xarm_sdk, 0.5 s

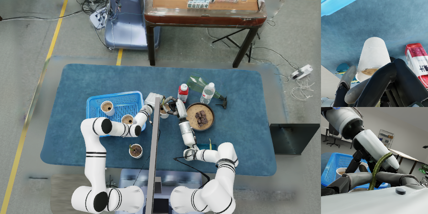R 481 -23 215, 21 98 2, 93 -21 30, 6, tips -4 102 108, -18 106 142, -21 81 87, -36 80 73, -52 81 66. L 481 -13 155, -13 -50 -86, 97 -26 1, 71, tips 5 79 137, 16 140 148, 23 71 93, 31 80 72, 46 87 62. Camera 16 -29 1314, 38 2 -93, 1 -100 -2
right.set_servo_cartesian([480.9, -23.3, 215.2, 85.8, -72.5, 171.7])
right.set_gripper_position(53)
right.move_thumb(-3.7, 102.0, 108.0)
right.move_index(-17.9, 106.0, 142.0)
right.move_middle(-20.7, 80.5, 86.9)
right.move_ring(-36.1, 80.0, 72.8)
right.move_little(-52.3, 80.6, 66.3)
left.set_servo_cartesian([480.9, -13.2, 154.9, 179.4, 31.0, 74.7])
left.set_gripper_position(631)
left.move_thumb(4.6, 78.6, 136.5)
left.move_index(16.5, 139.8, 148.3)
left.move_middle(22.9, 70.6, 92.6)
left.move_ring(30.7, 80.4, 72.1)
left.move_little(46.3, 87.4, 62.0)

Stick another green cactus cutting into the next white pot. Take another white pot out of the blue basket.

right.set_servo_cartesian([481.6, -22.7, 213.0, 84.4, -72.1, 173.0])
right.set_gripper_position(15)
right.move_thumb(-3.7, 102.0, 108.3)
right.move_index(-18.0, 106.3, 142.2)
right.move_little(-52.3, 80.6, 66.2)
left.set_servo_cartesian([480.6, -13.4, 154.8, 179.5, 30.9, 74.6])
left.set_gripper_position(400)
left.move_thumb(4.6, 78.5, 136.6)
left.move_index(16.4, 140.4, 148.3)
